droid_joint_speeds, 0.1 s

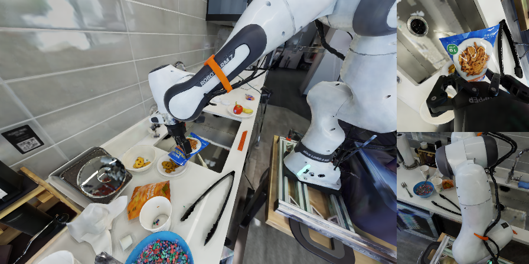R joints 51 28 -25 -111 16 125 -44, 501 266 99, -19 -7 -98, -85 51 13, 83. Camera 272 607 524, 34 -72 -61, -88 -47 5

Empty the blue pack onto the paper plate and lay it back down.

[-0.34, -0.10, 0.48, -0.41, 1.01, 0.49, -1.29, 0.07]
